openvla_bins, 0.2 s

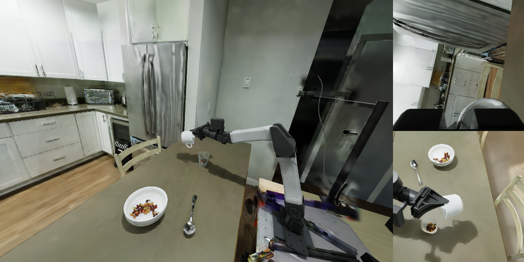R -34 1 838, -62 -22 75, 20 89 42, 5. Camera 532, 8 -94 -34

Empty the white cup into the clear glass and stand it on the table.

133 147 102 151 117 68 0
